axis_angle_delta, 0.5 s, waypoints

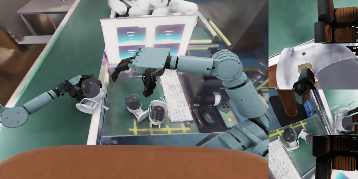R 370 0 323, -17 -1 -99, -71 -69 13, 123, tips -78 -50 122, -114 -186 107, -91 -203 100, -14 -81 60, 5 -91 51. L 419 222 193, -44 -61 -65, 90 -28 -34, 82, tips -68 65 112, -94 165 114, -68 172 112, -12 82 61, 8 91 52. Base. Camera 62 3 692, 62 2 -79, 1 -100 -1

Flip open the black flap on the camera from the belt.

right position: 0.0 -2.5 -0.4; gripper: 12.3; thumb: 0.0 -0.1 0.0; index: 0.0 0.0 0.0; middle: 0.0 0.0 0.0; little: 0.0 0.0 0.0
left position: -0.1 1.4 -0.1; rotation: 0.25 0.07 -0.97 3.3; gripper: 3.6; thumb: 0.0 0.0 0.0; index: 0.0 0.0 0.0; middle: 0.0 0.0 0.0; ring: 0.0 0.0 0.0
base: 0.0 0.0 0.0
